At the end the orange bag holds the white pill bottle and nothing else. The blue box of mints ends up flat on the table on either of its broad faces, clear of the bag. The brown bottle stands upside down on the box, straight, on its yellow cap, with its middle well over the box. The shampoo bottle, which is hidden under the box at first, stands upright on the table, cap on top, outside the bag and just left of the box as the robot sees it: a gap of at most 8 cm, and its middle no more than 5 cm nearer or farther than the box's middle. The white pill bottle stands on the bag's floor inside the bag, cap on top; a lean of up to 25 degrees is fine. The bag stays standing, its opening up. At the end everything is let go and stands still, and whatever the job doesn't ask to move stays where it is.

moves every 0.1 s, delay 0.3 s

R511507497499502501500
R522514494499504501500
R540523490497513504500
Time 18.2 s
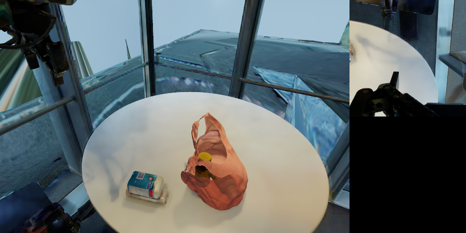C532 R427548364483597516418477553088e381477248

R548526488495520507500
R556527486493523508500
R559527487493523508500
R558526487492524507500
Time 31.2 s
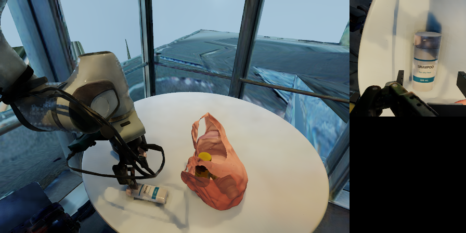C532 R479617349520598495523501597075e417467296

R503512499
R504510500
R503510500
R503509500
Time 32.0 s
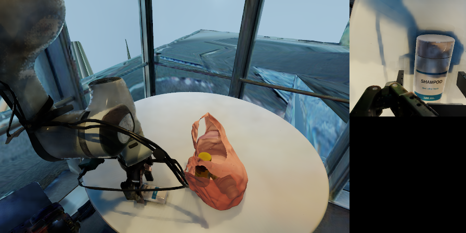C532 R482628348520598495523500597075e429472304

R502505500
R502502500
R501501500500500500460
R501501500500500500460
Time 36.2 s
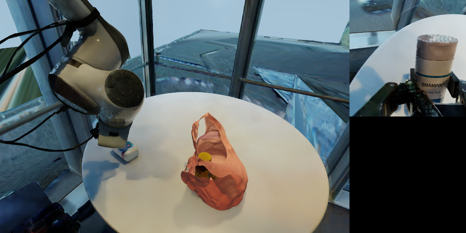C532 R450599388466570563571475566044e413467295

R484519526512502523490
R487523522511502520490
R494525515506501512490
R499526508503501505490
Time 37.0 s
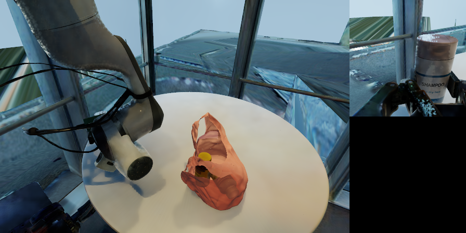C532 R434611409445521581583501556044e438486326

hold
hold
hold
hold
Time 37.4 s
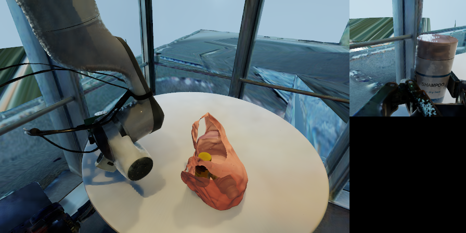C532 R434611410446520581583501555044e438487327

R500505501
R500509501
R500511501
R500510501
R501506501
R500506500
R500504500
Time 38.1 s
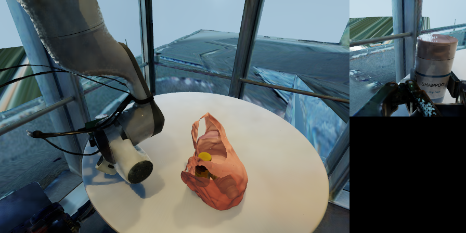C532 R434615410446521581583501555044e440489328

R500504500
R500503500
R500503500
R500503500
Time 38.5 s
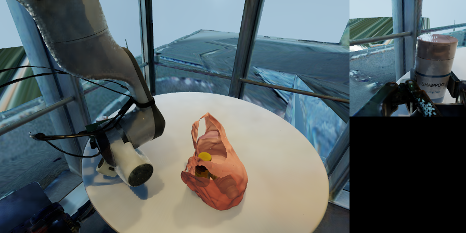C532 R434617410446520581583501555044e441490330

R500503500
R500503500
R500503500
R500503499
R500503499
R500503499
R500503499
R500503499
R500503499
R500503499
R500501499499500499522
R500499499499500499522
R500499499499500499522
R499495500501499500515
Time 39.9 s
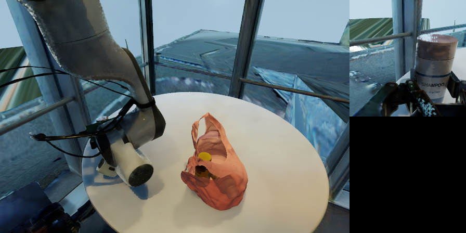C532 R434617410446520582583501555044e441490330

R500496500501500501506
R500496500
R500497500
R500497500
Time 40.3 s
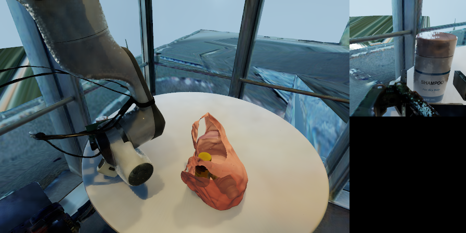C532 R434617410446521581583501555067e441490330

R500497500
R500498500
hold
hold
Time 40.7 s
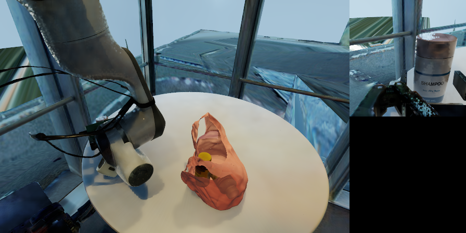C532 R434617410446521581583501555066e441490330

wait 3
R507497490
R514494479
R524489467498500498500
R529486463496500496500
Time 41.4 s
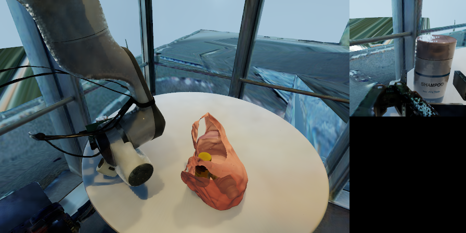C532 R435617410446521581583501555066e441490329

R533484468489500489500
R535483473484500484500
R538479478480500480500
R540478478479500480500
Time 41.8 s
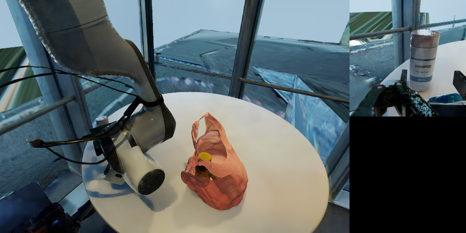C532 R445613397447527581584499555066e439484321

R546480477479500481500
R548480477479499481500
R549480480479498482500
R549479482479498483500
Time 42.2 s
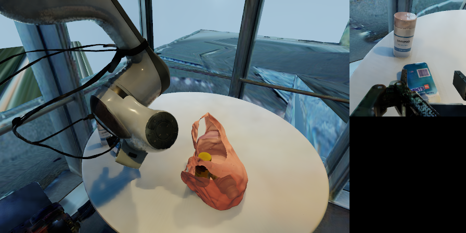C532 R462604387460561569582491556066e425472306

R547481483480498484500
R547483483480498484500
R544485485480498485500
R544486486480498485500
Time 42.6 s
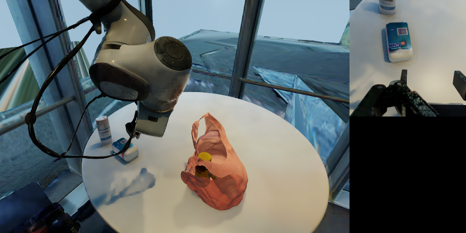C532 R483595380478586547578487561066e419468298

R544489486479498485500
R544492486478498485500
R541495489477498484500
R538498490476498484500
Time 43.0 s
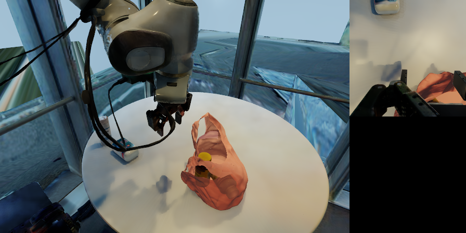C532 R501589373498598520573488568066e419468298

R531506491477498485500
R527511492479498486500
R518520493487499491500
R511526495494499496500
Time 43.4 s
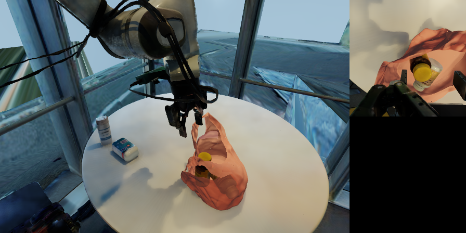C532 R515587369517598492569494573066e423470304

R505516498
R503505500
R500497502
hold
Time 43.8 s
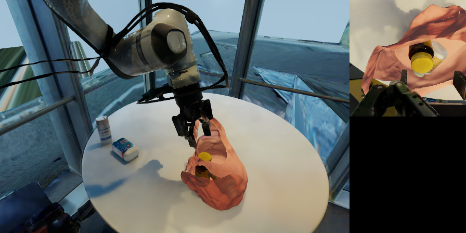C532 R522596365529591472567501575066e427475314

hold
hold
hold
hold
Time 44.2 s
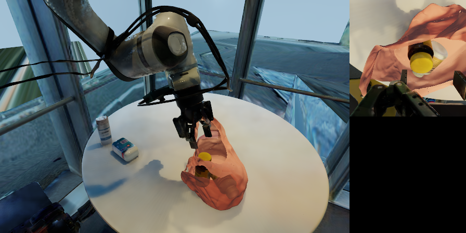C532 R523596365530591473566501575066e428475315

hold
R500515497
R499530494
R499526495
R502521496
R504516496501501500500
R504524495
R503520497
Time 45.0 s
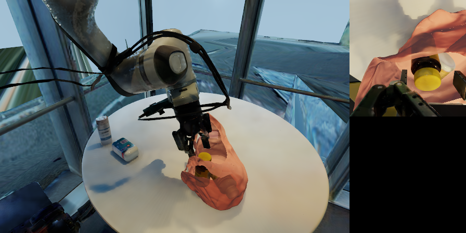C532 R522605364530591473566501575066e430477318

R503511498
R504507498
R504510497
R504510498
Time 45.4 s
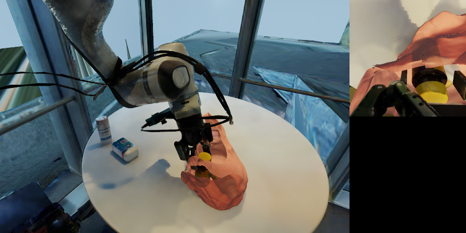C532 R524613362529592473567501575066e433480321

R502505499
R503503498
R503505498
R503507498
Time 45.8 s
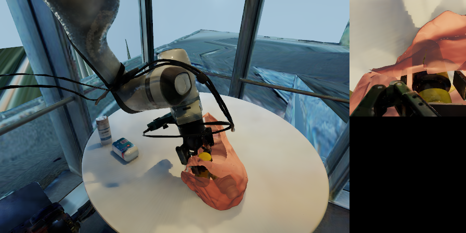C532 R525616361529592473567501575066e435482322

R502505499
R501501499
R501499499
R501500499500500499460
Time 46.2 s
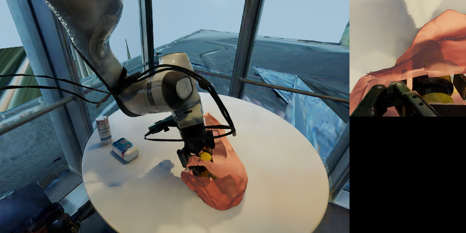C532 R525618360529592473567501574066e436483323

R501500500500500499460
R500500500500500500460
R500500500500500500460
R500500500500500500460
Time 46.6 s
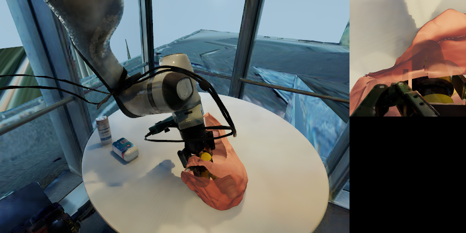C532 R526619360529592473567500575063e436483323

R500500500500500500460
R500492500500500500460
R500484500
R500472500
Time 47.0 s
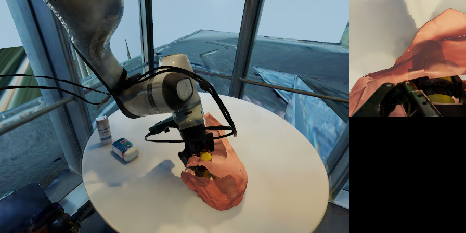C532 R526619360530592473567500575050e436483323

R499467500
R500459502
R502452503
R498442504
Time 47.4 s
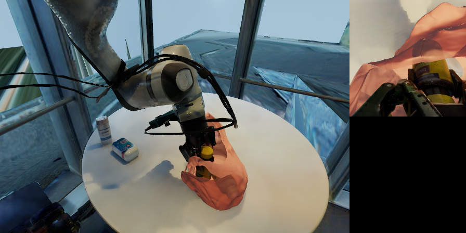C532 R526612361530592473567500575050e433480320

R492439504501500501490
R482455512509501506490
R478473519516502511490
R472493529521503515490
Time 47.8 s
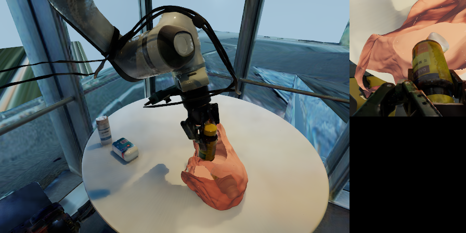C532 R527594362530592474567500575050e428475313

R468499537523503516490
R460506546524503518490
R460510547524503518490
R460517549523503517490
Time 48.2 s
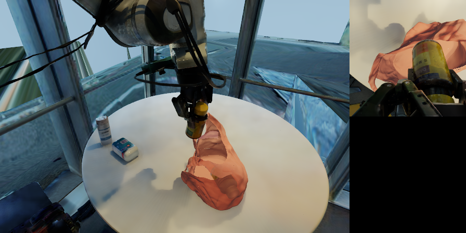C532 R517581372514599496570493571050e423470305

R460521549522503517490
R461525549521502517490
R463526549521502517490
R465529547521502518490
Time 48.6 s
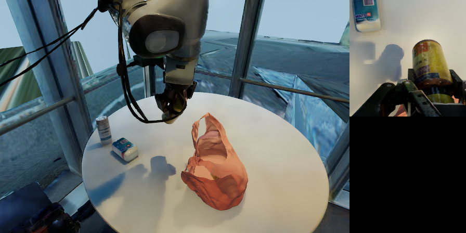C532 R500586391489595528576489564050e424471306

R465531546521502519490
R470534542521502520490
R471536540522502520490
R478537532519501518490
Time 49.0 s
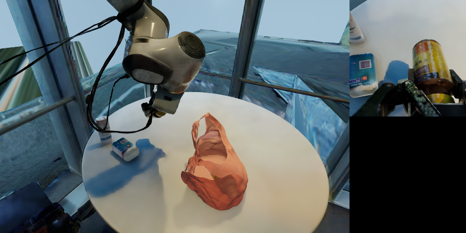C532 R483598411468577555581492558050e431477316

R485536525516500515490
R493528515509500509490
R498523508505500504490
R499510503
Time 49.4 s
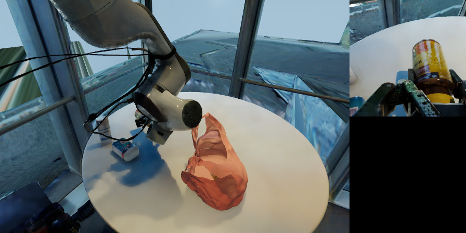C532 R472614424452549573583500555050e444490326

R499499503
R501496501
R500497500
R499497500
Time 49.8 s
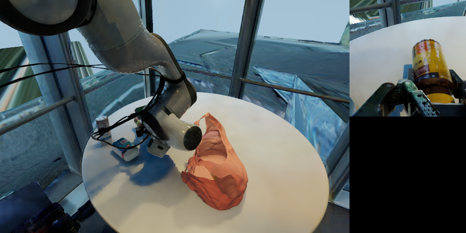C532 R471623427449541576583501555050e451500330

R499497500
R499498500
hold
hold
hold
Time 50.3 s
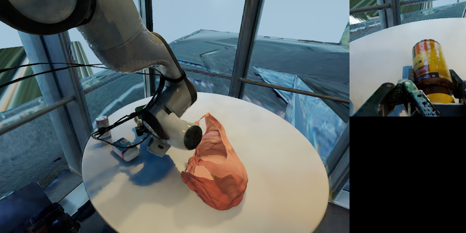C532 R471622427449541576583501555050e451499330

hold
R500504500
R500509500
R500512501
R501511501
R502507502
R501505501
R501505502
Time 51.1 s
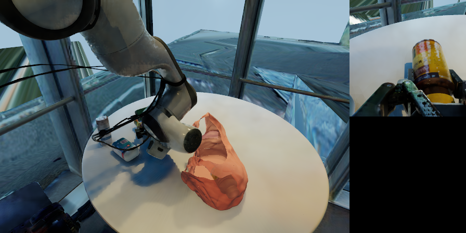C532 R470625427449541575583501556050e452501331

R501506501
R501504502
R501503501
R501503501
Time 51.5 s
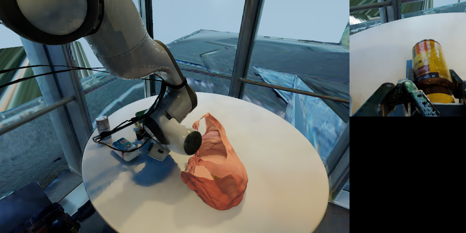C532 R470627427449541576583501556050e453502331

R501503501
R501503501
R500503500
R500503500
R500503500
R500503500
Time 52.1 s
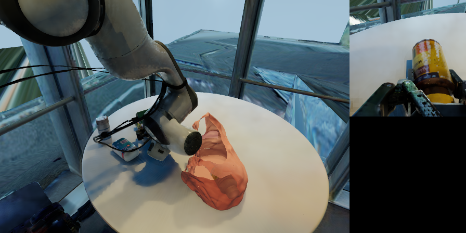C532 R471627427449540576583501556050e453503331

R500503500
R500503500
R500503500
R500503500
R500502500499500500522
R500500500499500500522
R500500500499500499522
R499497500500500500514
R500497500500500500506
R500497499
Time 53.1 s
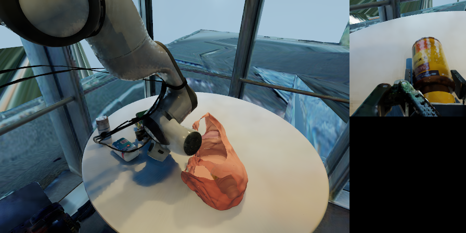C532 R471628427449541576583501555062e453503331

R500497499
R500497499
R500497499
R499498500
hold
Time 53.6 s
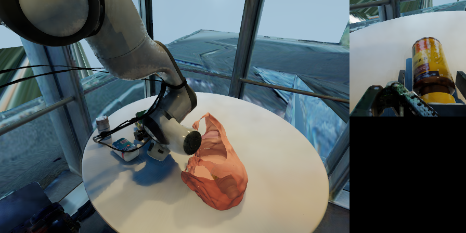C532 R471628427449542576583501555072e453503332

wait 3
R505490493
R510480486
R515469477
R516467474
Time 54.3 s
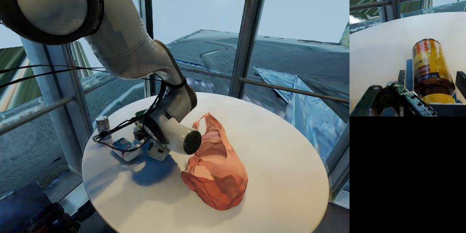C532 R471627427449541576583501555072e453503331

R508477484493500496509
R501486495487500491509
R493490507479500486506
R492489509476500484500
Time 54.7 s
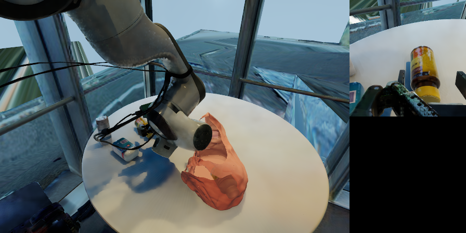C532 R477615419450543575583501555073e449494325

R494489508476500484500
R493490509477500485500
R493493510477500486500
R494492511478500486500
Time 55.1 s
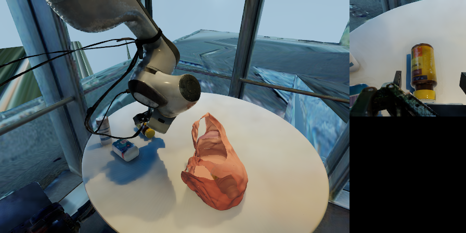C532 R476611420459567562583500555081e438485324

R495493512479500486500
R495494510479501486500
R494496511477501485500
R495497512476500484500
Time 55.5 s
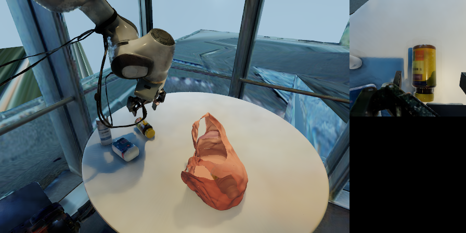C532 R472606425475590536583501556081e426481327

R498500510476500484500
R499502509477500485500
R502510504485500490500
R503516502492500494500
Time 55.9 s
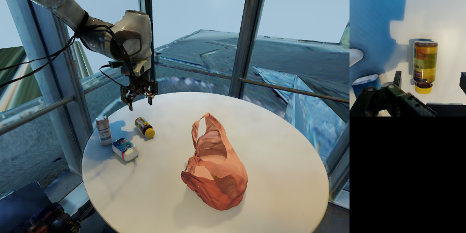C532 R468604429498600502583501555081e417485336

R505512497
R503503500
R499498503
hold
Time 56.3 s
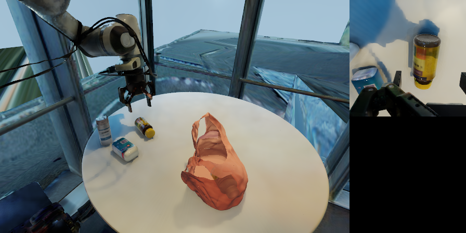C532 R468608430511598482583501555081e412492345

hold
hold
hold
hold
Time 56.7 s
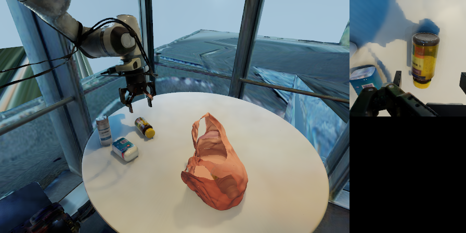C532 R468608431512598482583500555081e413493345

hold
R502513497
R505526493502499501500
R505534492
R504528494
R501518498
R500512500
R501511498
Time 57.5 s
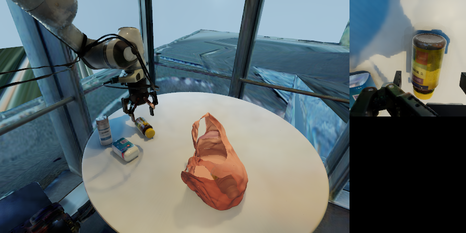C532 R470619428511598484583500556081e414495347

R501510498
R501509498
R501508499
R500505500
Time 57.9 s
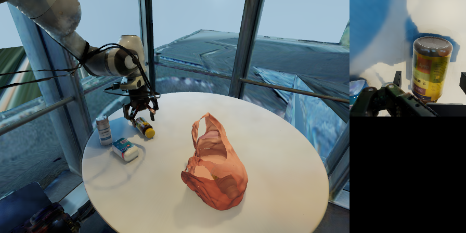C532 R470624427511598484583500556081e414497349

R500505500
R500506499
R501507499
R501505499
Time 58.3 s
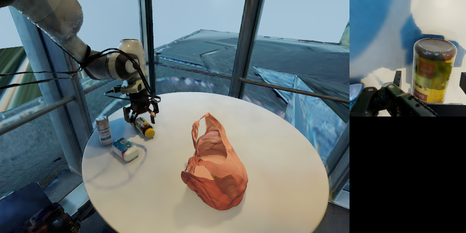C532 R471627427511598484583500556081e415498350

hold
R500500500501500501460
R499500500501500501460
R499500499500499501460
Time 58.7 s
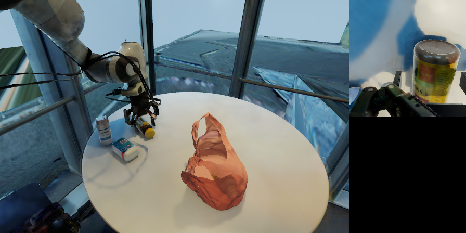C532 R471629427511598484583500556081e415500350

R499500499500499500460
R500500499500500500460
R501500499500500500460
R501500500500500500460
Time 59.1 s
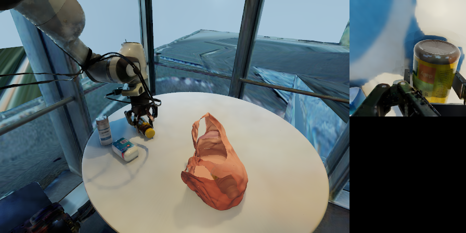C532 R471629427510598484583500556059e415499350

R500500500500500500460
hold
R500489500
R500479500
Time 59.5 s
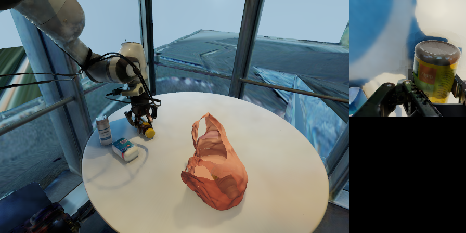C532 R471629427510598484583501556050e415499350

R498469497504500503490
R496468494508500506490
R494472488517500511490
R492474485523500515490
R489476480525500517490
